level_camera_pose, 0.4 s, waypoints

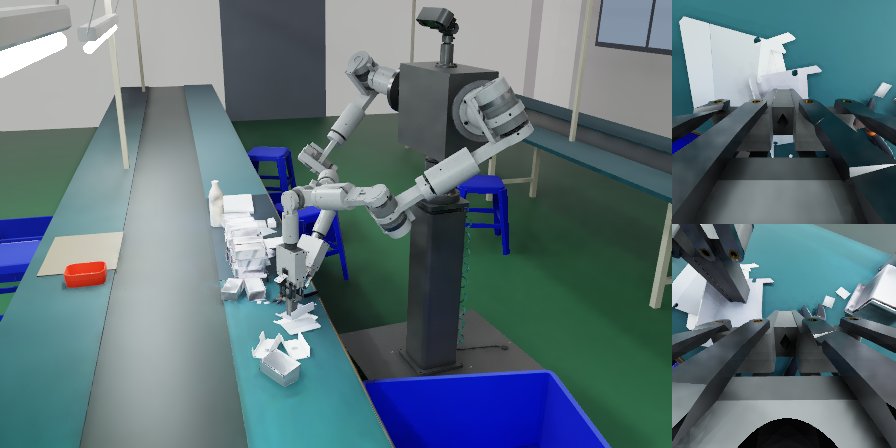R -147 892 1772, -41 77 -49, -76 0 65, 0. L -133 895 1695, -1 100 0, -65 -1 76, 0. Camera 915, 0 34 94, 100 0 0
R463723693459577451424500565000 L467724674499600500435499576000

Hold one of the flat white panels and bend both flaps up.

R463724693459577451423501564000 L467724674499600500434499576000
